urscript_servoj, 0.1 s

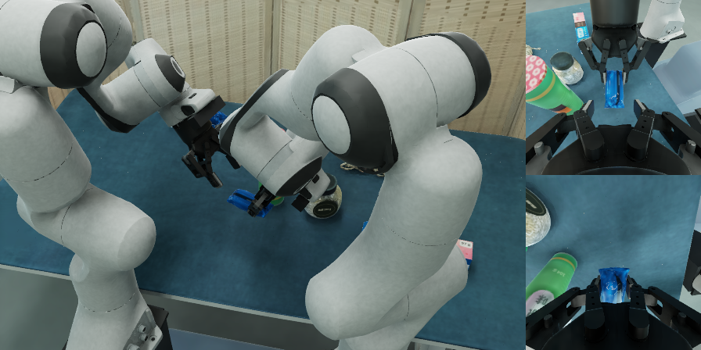R joints 38 -8 9 -161 71 167 40, 306 37 119, 11 41 -91, -96 28 1, 36. L joints -14 -14 13 -156 -43 122 90, 333 120 170, -18 -61 -77, -96 28 1, 64. Camera -535 -204 1041, 70 19 -69, 27 -96 0
servoj([0.6646, -0.1323, 0.1622, -2.8018, 1.2475, 2.9182, 0.7041]) # right
rq_move(146) # right
servoj([-0.2504, -0.2423, 0.2345, -2.7246, -0.7469, 2.1371, 1.5644]) # left
rq_move(62) # left

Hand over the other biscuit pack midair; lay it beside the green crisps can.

rq_move(148) # right
servoj([-0.2739, -0.2212, 0.2262, -2.7398, -0.7873, 2.1714, 1.5852]) # left
